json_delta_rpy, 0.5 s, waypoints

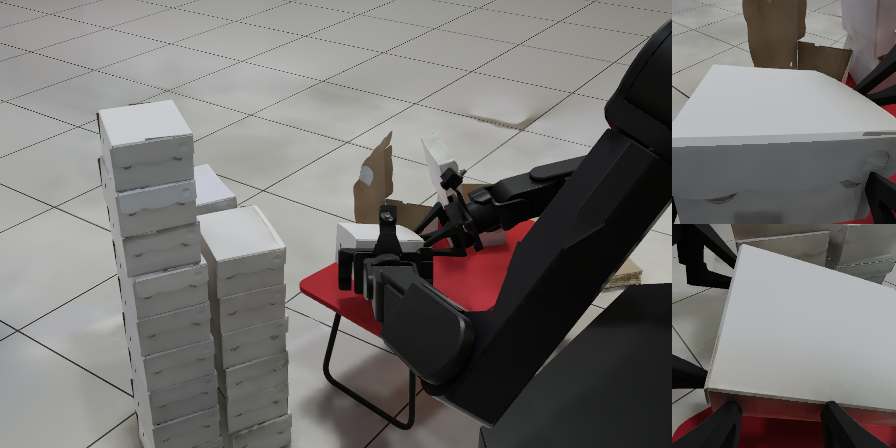R 451 36 131, 56 74 -37, 80 -61 0, 44. L 463 123 133, 65 -69 -33, -73 -68 -2, 100. Camera -272 1057 871, 58 -65 -49, -75 -66 -1

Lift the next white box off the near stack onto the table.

{"right": {"position": {"x": -4.7, "y": 0.3, "z": -30.6}, "rotation": {"roll": 0.1, "pitch": 0.4, "yaw": -0.1}}, "left": {"position": {"x": -12.2, "y": -11.9, "z": -38.4}, "rotation": {"roll": 0.1, "pitch": 1.7, "yaw": -1.3}}}
